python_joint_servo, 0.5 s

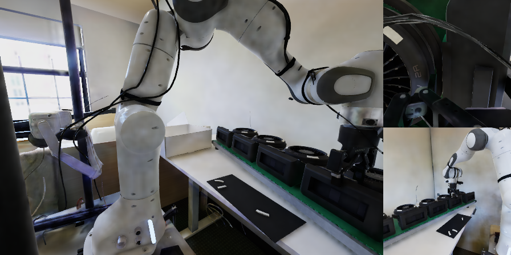R joints -2 16 -30 -115 12 129 -114, 513 -307 145, 1 0 -100, -97 24 -1, 85. Camera -75 -438 381, 48 85 -20, 87 -49 1
arm.servo_j([-0.037, 0.283, -0.530, -1.998, 0.202, 2.248, -1.984])
arm.gripper.move(0.085)

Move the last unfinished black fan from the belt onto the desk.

arm.servo_j([-0.186, 0.322, -0.553, -1.772, 0.199, 2.041, -2.121])
